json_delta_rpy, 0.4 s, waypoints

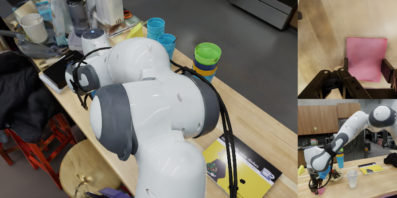R 569 -283 9, 1 -1 -100, 38 92 0, 56. Camera -12 23 813, 46 -42 -78, -69 -73 -1

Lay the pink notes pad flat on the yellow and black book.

{"arm": {"position": {"x": -47.9, "y": -11.2, "z": 142.6}, "rotation": {"roll": 0.7, "pitch": 0.1, "yaw": 0.0}, "grip": 0.46}}
